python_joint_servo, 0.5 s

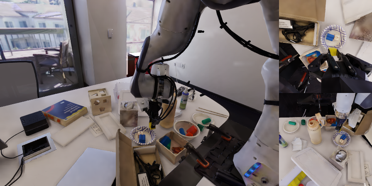R joints 48 38 -31 -137 66 159 72, 451 54 118, 2 5 -100, 90 -43 0, 29. Camera 36 535 641, 66 -59 -46, -66 -75 4
arm.servo_j([0.834, 0.656, -0.548, -2.385, 1.152, 2.774, 1.261])
arm.gripper.move(0.029)

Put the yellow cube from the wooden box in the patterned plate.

arm.servo_j([0.725, 0.752, -0.461, -2.278, 1.211, 2.780, 1.123])
arm.gripper.move(0.000)
